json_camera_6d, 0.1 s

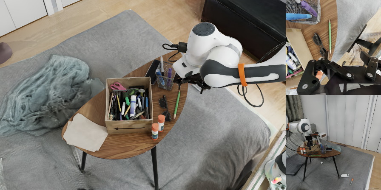R 199 -21 1149, 1 55 84, 97 20 -14, 88. Camera 1054, 0 -61 -79
{"arm": {"position": [0.199, -0.021, 1.149], "rotation": [0.241, -0.815, 0.527, 0.970, 0.196, -0.141], "gripper": 0.088}}

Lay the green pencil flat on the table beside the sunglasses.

{"arm": {"position": [0.198, -0.020, 1.150], "rotation": [0.235, -0.811, 0.536, 0.972, 0.189, -0.140], "gripper": 0.088}}
